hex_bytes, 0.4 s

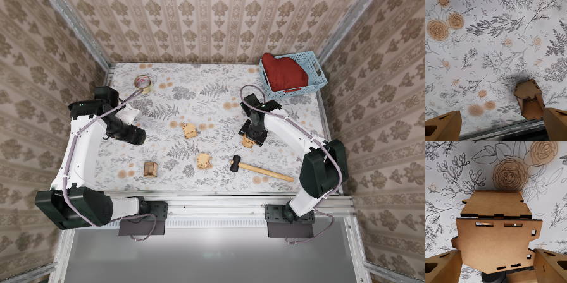R 173 773 283, -1 100 -2, 84 0 -54, 54. L -307 677 253, 3 100 7, 96 -1 -27, 66. Camera 850, 1 94 33, 100 -1 0

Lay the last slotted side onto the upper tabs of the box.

7F880281C80080080088F800800800800800800470
